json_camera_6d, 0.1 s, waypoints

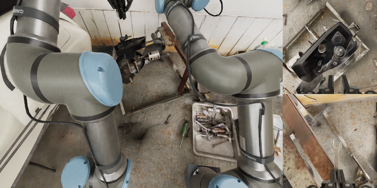R 236 -414 801, 9 36 93, 96 22 -18, 7. L -92 -384 586, 6 49 87, -91 -33 25, 14. Camera 943, -6 -49 -87
{"right": {"position": [0.236, -0.414, 0.801], "rotation": [0.267, -0.907, 0.327, 0.959, 0.217, -0.182], "gripper": 0.007}, "left": {"position": [-0.092, -0.384, 0.586], "rotation": [-0.408, 0.807, -0.427, -0.911, -0.330, 0.246], "gripper": 0.014}}

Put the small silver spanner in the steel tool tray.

{"right": {"position": [0.234, -0.421, 0.788], "rotation": [0.272, -0.904, 0.331, 0.958, 0.220, -0.186], "gripper": 0.000}, "left": {"position": [-0.092, -0.384, 0.586], "rotation": [-0.407, 0.807, -0.428, -0.912, -0.329, 0.247], "gripper": 0.014}}
